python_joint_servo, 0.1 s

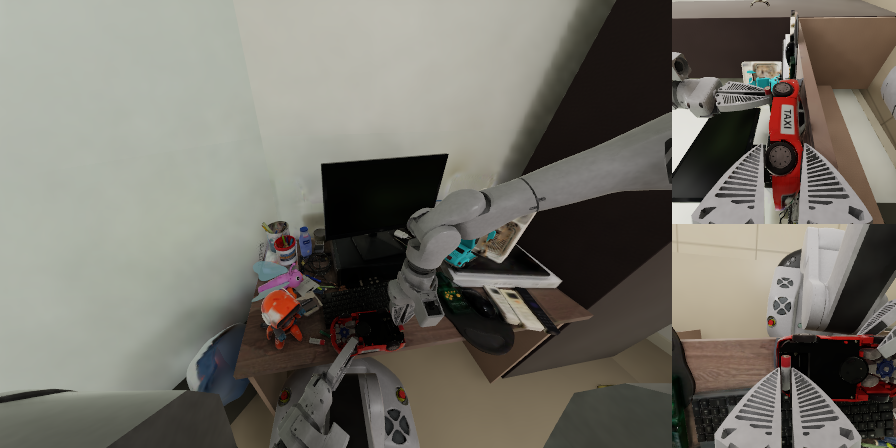R joints 46 -52 -141 -133 -23 15 55, 200 -165 93, 5 0 -100, -11 99 0, 12. L joints 74 49 87 -102 54 38 52, 143 -19 42, 79 -61 1, 1 -1 -100, 52. Base. Camera -117 25 645, 84 0 -55, -1 -100 -1
right.servo_j([0.801, -0.912, -2.469, -2.314, -0.403, 0.265, 0.959])
right.gripper.move(0.012)
left.servo_j([1.287, 0.859, 1.521, -1.772, 0.949, 0.670, 0.908])
left.gripper.move(0.052)
base.move(0.000, 0.000, 0.000)

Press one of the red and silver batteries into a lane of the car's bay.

right.servo_j([0.788, -0.911, -2.469, -2.311, -0.415, 0.256, 0.949])
right.gripper.move(0.000)
left.gripper.move(0.012)
